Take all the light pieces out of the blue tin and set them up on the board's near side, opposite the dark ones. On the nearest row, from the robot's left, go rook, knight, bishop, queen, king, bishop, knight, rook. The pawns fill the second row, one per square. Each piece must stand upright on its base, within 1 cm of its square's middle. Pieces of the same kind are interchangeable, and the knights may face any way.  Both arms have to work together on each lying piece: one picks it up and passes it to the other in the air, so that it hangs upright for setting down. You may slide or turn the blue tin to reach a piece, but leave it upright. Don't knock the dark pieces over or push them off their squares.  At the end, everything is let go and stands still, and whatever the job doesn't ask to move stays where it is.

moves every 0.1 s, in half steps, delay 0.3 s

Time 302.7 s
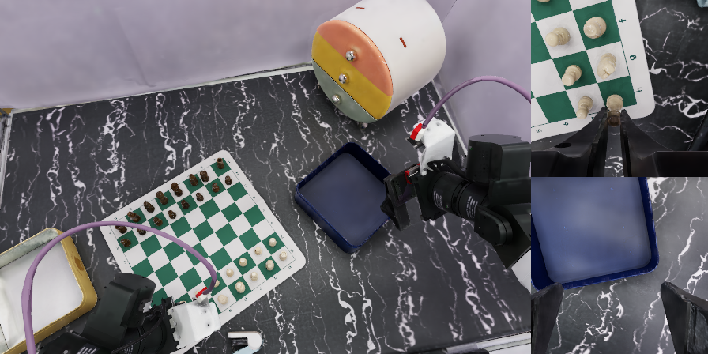C567 R564653307467574558587500549092 L458677248541590516535500406012

L503502503
L503504500
L503504500495500496490
L504506501
L505508504
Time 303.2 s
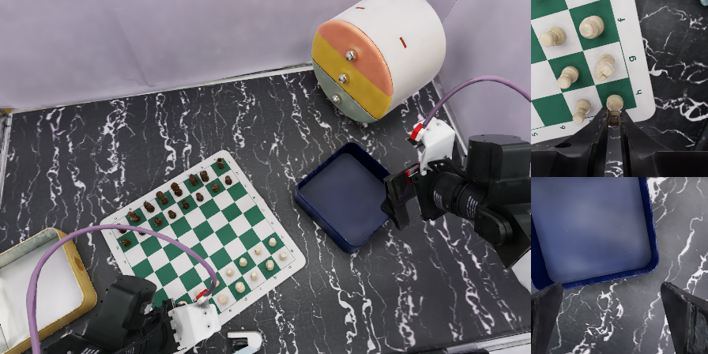C567 R564653307467574558587500549092 L458679248541590516535500406012

L503508503
L503508500
L500506497
L500504497
L500500500500502500514
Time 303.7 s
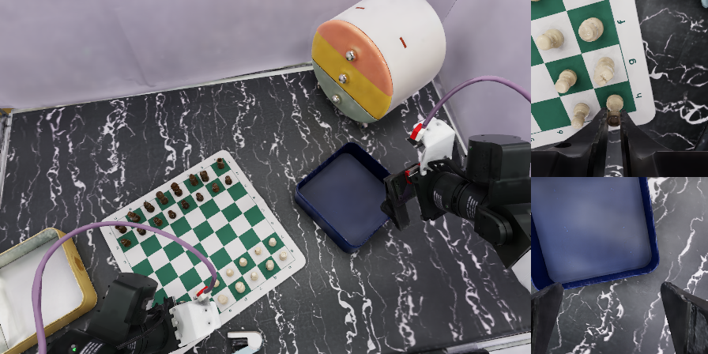C567 R564653307467574558587500549092 L459680248542590514535498406012

L502500501500502500514
L502500501500502500512
hold
hold
hold
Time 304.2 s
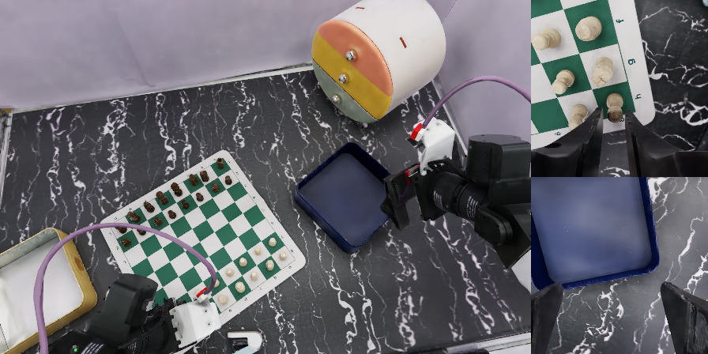C567 R564653307467574558587500549092 L458681248542590514535498406021

hold
L501488498500500500500
L500478497497500500500
L499452494492492504500
L499426494489486507500
L505412509490458512500
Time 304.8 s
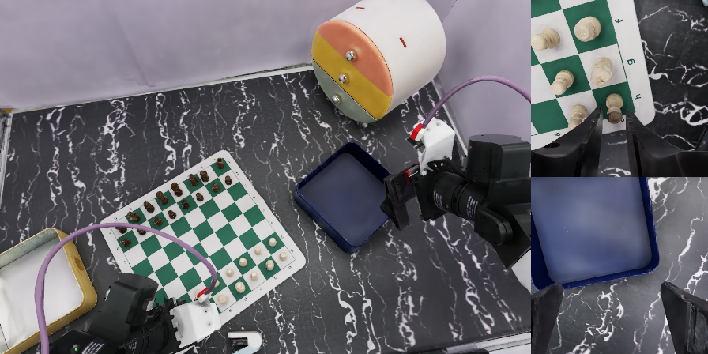C567 R564653307467574558587500549092 L458681248542590513535497406022

L506416518489434520500
L509432523491410524500
L510446529491392526500
L512458530494386526540
L512460530498386524540
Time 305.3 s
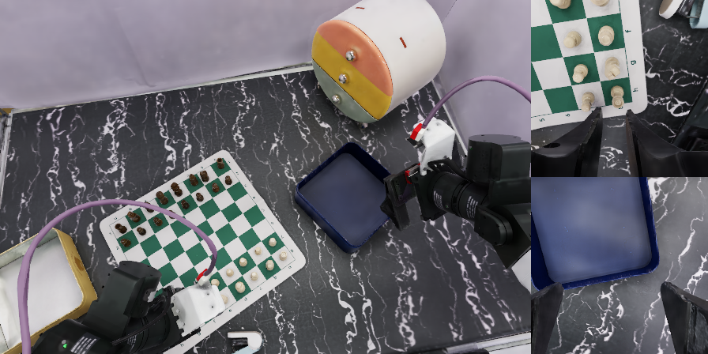C567 R564653307467574558587500549092 L461669251538591516548496413022

L510456532506386521540
L509452533513388519535
L509452536520388516530
L509450536524390517517
L509450536530390514500
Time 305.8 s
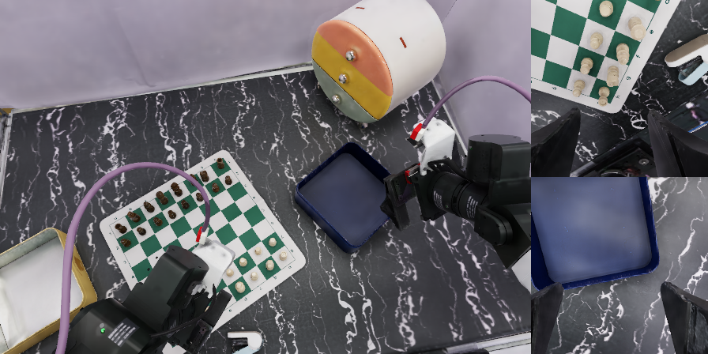C567 R564653307467574558587500549092 L468661257514595527588500452069

L506448536535392514500
L504448537542394511500
L500446538546396510500
L502448535548408508500
L503448534546418507500
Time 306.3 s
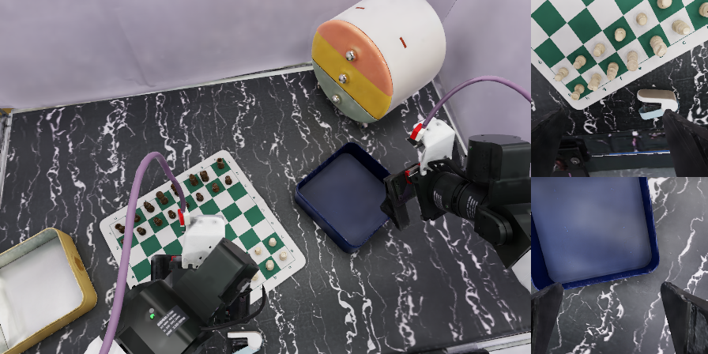C567 R564653307467574558587500549092 L475653263488591539599507513090

L501458527538444508500
L499466523529464508500
L489474514521478509500
L483476512517486511500
L481478510514490511500
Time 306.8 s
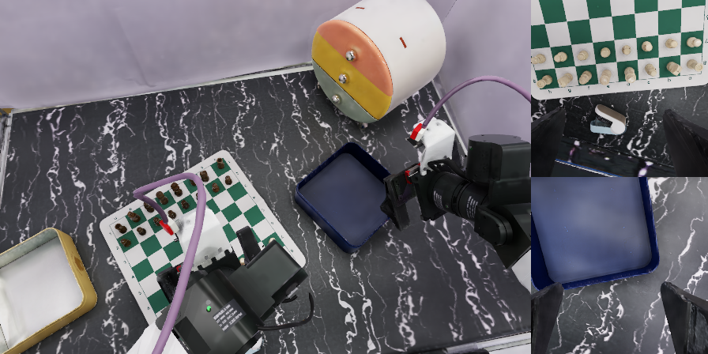C567 R564653307467574558587500549092 L482648267473585546587501550090

L481480510514494511500
L481480510514496511500
L481480510514496511500
L482482509512496510500
L485484509509496508500
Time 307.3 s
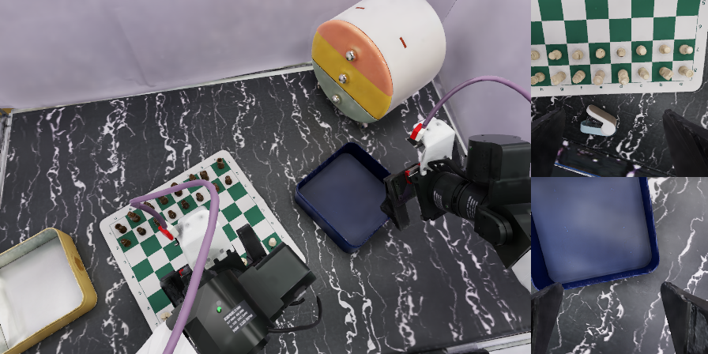C567 R564653307467574558587500549092 L482647267471583547584499555090

L492488506506498505500
L495494503
hold
hold
hold
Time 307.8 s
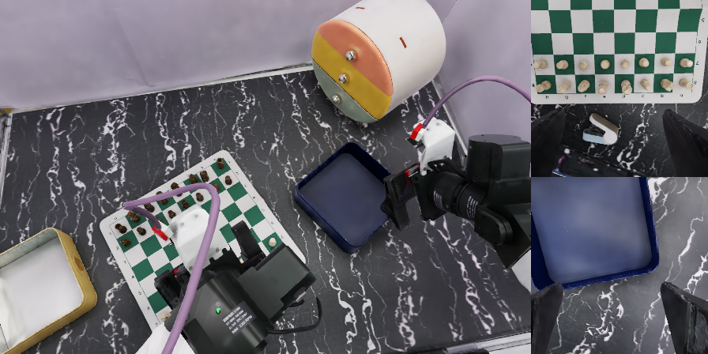C567 R564653307467574558587500549092 L480645268466579550582499557090

hold
hold
hold
hold
hold
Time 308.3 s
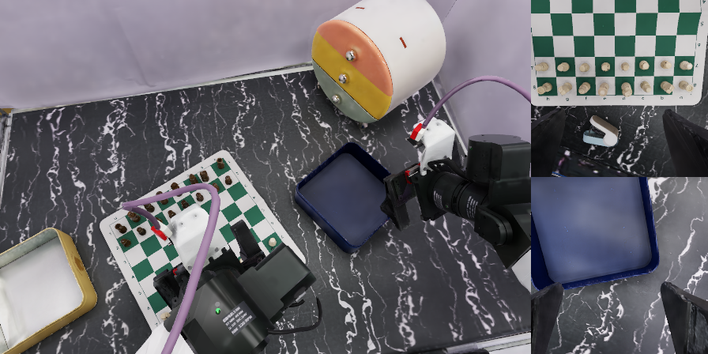C567 R564653307467574558587500549092 L480644269465579551582499557090

hold
hold
hold
hold
hold
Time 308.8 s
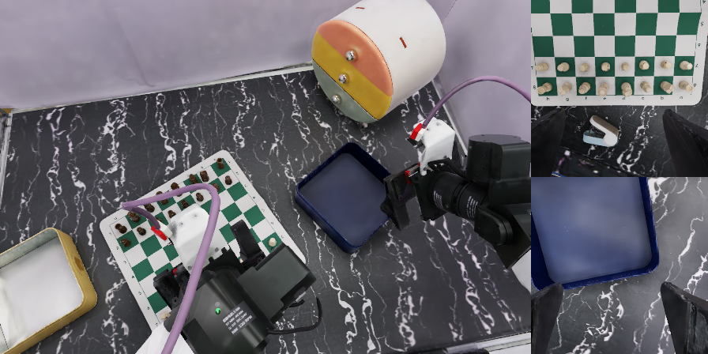C567 R564653307467574558587500549092 L480644269465579551582499557090

hold
hold
hold
hold
hold
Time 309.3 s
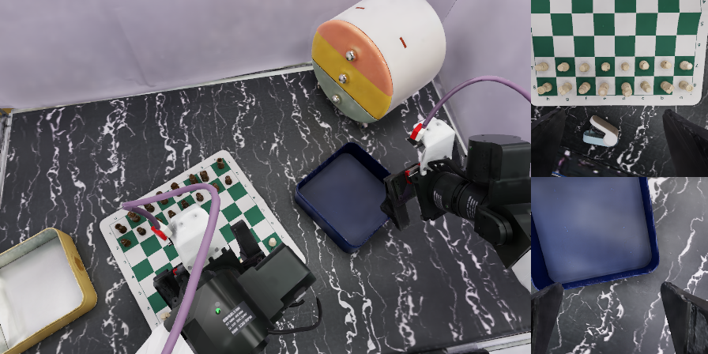C567 R564653307467574558587500549092 L480644269465579551582499557090

done
